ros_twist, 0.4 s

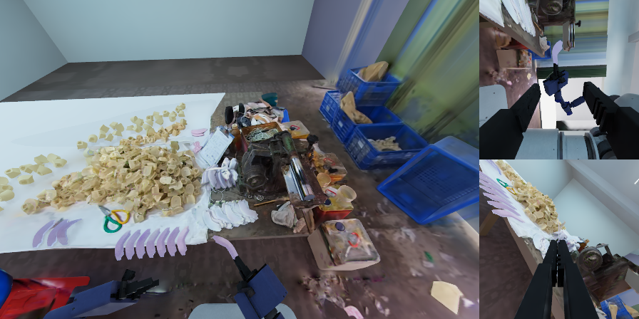R 397 13 118, 81 59 2, 39 -56 73, 1. L 339 268 143, 32 -95 0, 0 0 100, 45. Base. Camera 292 2 738, 66 0 -75, 0 -100 -1

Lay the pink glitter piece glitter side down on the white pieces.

right_twist: {linear: {x: 0.151, y: 0.007, z: -0.021}, angular: {x: 1.57, y: 1.07, z: -0.41}}
right_gripper: {position: 0.000}
left_twist: {linear: {x: 0.000, y: 0.000, z: 0.000}, angular: {x: 0.00, y: 0.00, z: 0.00}}
left_gripper: {position: 0.046}
cmd_vel: {linear: {x: 0.000, y: 0.000}, angular: {z: 0.000}}
